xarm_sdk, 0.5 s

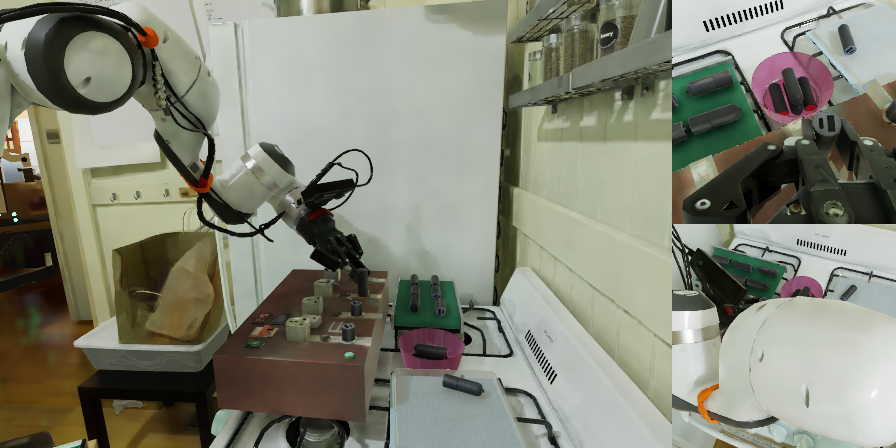R 612 153 163, 39 -67 -63, -87 -50 0, 22. Camera 278 -530 420, 38 90 -20, 92 -39 -4
arm.set_servo_cartesian([611.6, 153.3, 162.9, -179.9, -51.0, -60.4])
arm.set_gripper_position(211)

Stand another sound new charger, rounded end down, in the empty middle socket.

arm.set_servo_cartesian([611.5, 155.5, 149.6, -177.3, -49.8, -62.3])
arm.set_gripper_position(0)
